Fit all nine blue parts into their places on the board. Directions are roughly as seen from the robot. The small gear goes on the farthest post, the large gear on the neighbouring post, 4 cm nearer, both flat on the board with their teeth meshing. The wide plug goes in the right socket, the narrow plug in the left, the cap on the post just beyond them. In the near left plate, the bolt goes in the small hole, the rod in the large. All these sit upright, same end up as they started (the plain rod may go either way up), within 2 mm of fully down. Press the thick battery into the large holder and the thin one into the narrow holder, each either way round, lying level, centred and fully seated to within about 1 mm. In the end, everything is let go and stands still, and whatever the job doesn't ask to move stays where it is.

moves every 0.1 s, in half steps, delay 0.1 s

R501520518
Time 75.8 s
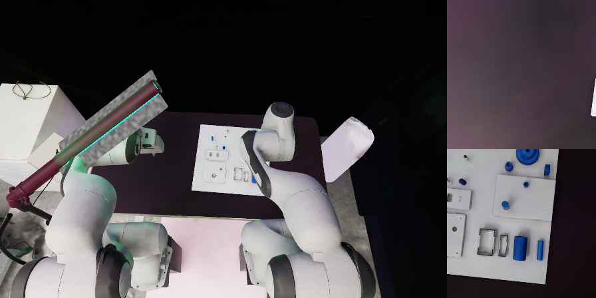C562 R550733370499600503600501503079e556651254 L426737366501600499600499503079e431650251

R501540535500502500500
R502574565498504500492
R503588581498504500492
R504596593498504500494
R502598593498506498500
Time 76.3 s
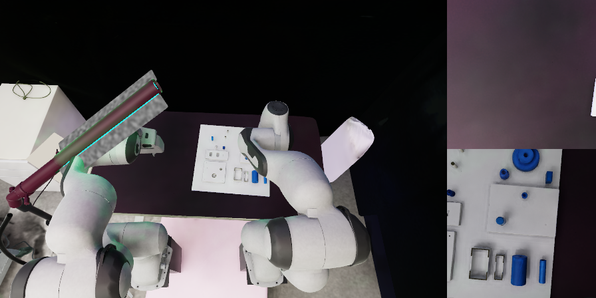C562 R550749383499600502600501501067e555646275 L426737366501600499600499503079e431650251

R502596593498506498492
R504598593500504498500
R504598593500504500492
R504598593498506500500
R503592589498506500493
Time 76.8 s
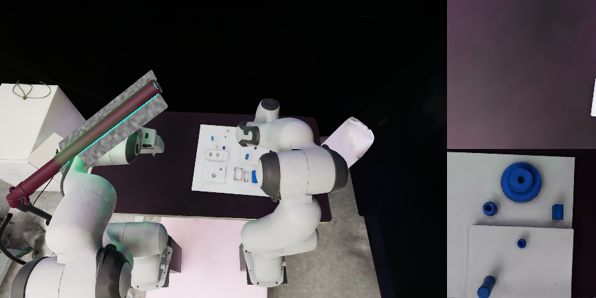C562 R551775406500600501600500496056e554649314 L426737366501600499600499503079e431650251

R502588585
R502564561500502500500
R501544545
R502514520
R502504508
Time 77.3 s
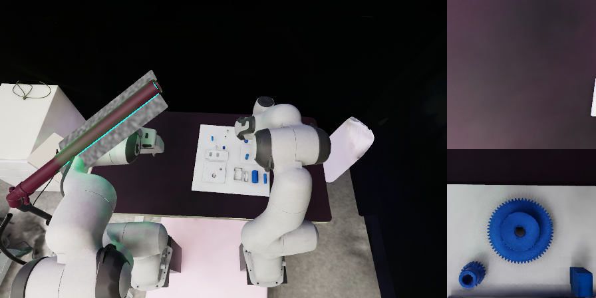C562 R551792422500600500600500494048e553661337 L426737366501600499600499503079e431650251

hold
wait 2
R501510514
R501522526
R503538546
R504544554
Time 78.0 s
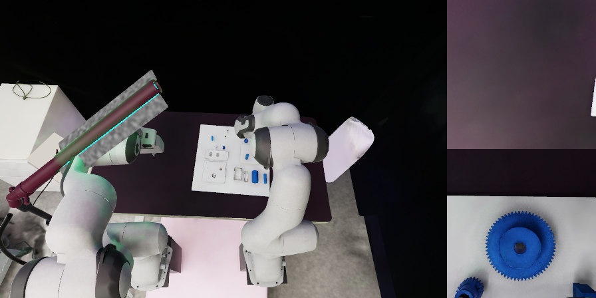C562 R552795425500600500600500494048e553664340 L426737366501600499600499503079e431650251

R504538540
R500532520
R499516504
R499504504
hold
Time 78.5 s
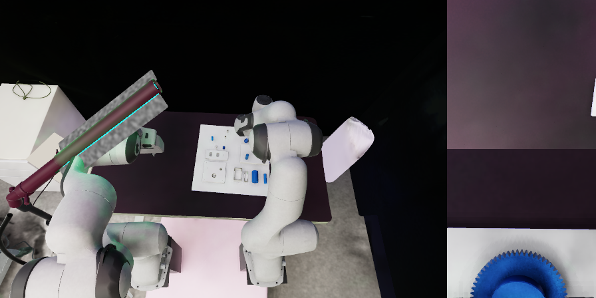C562 R552802432500600500600500494048e553671347 L426737366501600499600499503079e431650251

hold
R498504500
R498508500
R498512500
R498512502
R498510502
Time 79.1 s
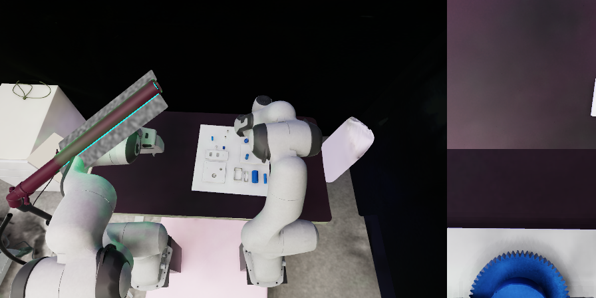C562 R552803432500600500600500494048e553672348 L426737366501600499600499503079e431650251

R500510502
R500512502
R498512502
R498510502
R500514502
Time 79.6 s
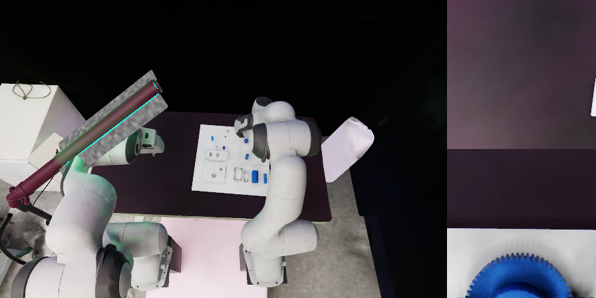C562 R552805432500600500600500494048e553673349 L426737366501600499600499503079e431650251

R500500500
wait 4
R500498500
R500498500500502500460
R500498500500502500460
R500500498500500498465
R500500500500500498467
R500500500500500500467
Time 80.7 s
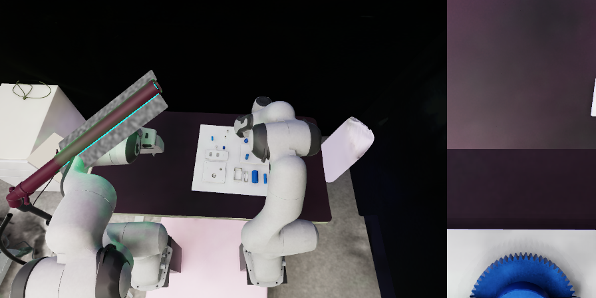C562 R552805432500600500600500493033e553673348 L426737366501600499600499503079e431650251

R500500500500500500467
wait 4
R500480500
R500458500
R479434496
R460428493
